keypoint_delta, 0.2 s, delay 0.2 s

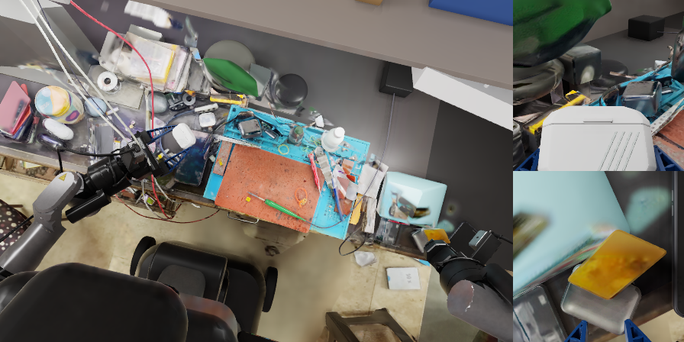R 441 873 -89, 15 94 31, 76 10 -65, 22. L -187 871 185, 85 9 52, 52 0 -85, 61. Camera 942, 1 99 12, 100 -1 0

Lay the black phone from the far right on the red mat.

R547528440544487516549478507 L500500500479500536522499465
